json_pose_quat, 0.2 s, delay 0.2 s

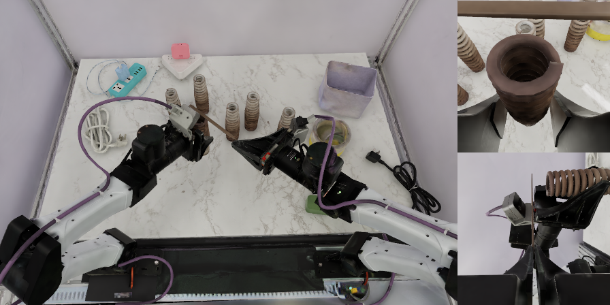R 206 0 291, 63 77 0, 0 0 -100, 3. L 298 99 189, 76 -62 -21, -63 -77 0, 47. Camera -184 15 936, 49 1 -87, 2 -100 -1
{"right": {"position": [0.206, 0.000, 0.291], "rotation": [0.665, -0.668, 0.237, -0.237], "gripper": 0.003}, "left": {"position": [0.298, 0.099, 0.189], "rotation": [0.211, 0.734, -0.263, 0.590], "gripper": 0.047}}

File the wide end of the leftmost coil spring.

{"right": {"position": [0.204, 0.001, 0.285], "rotation": [0.661, -0.671, 0.237, -0.236], "gripper": 0.000}, "left": {"position": [0.298, 0.099, 0.188], "gripper": 0.003}}
